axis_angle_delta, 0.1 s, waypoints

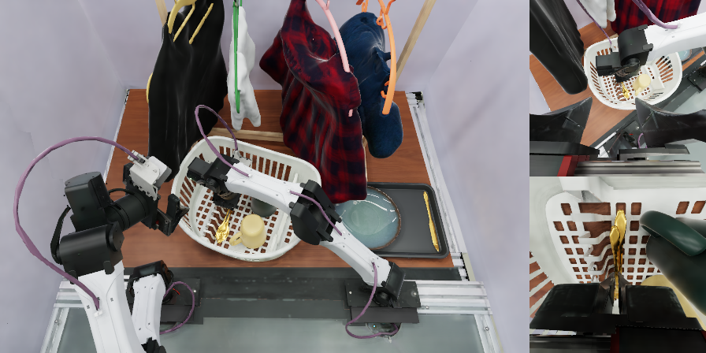R 257 133 37, 30 -9 -95, -31 -95 -1, 7. L 156 240 305, 72 -51 -47, -57 -82 0, 86. Camera -151 30 965, 48 0 -88, 1 -100 1

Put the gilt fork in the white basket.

right position: 0.3 -0.7 0.5; rotation: -0.54 -0.84 0.00 1.7; gripper: 0.0
left position: 0.0 0.0 -0.1; rotation: 0.37 0.14 0.92 0.4; gripper: 8.7
